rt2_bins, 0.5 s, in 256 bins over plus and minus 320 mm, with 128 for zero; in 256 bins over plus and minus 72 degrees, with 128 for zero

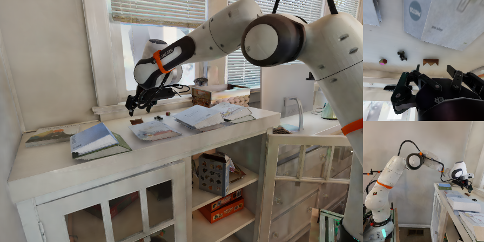R 823 -105 54, 48 -10 -87, 20 98 0, 87. Camera 127 547 277, 55 -79 -27, -82 -57 -3

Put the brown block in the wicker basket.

0 134 127 117 128 128 127 0
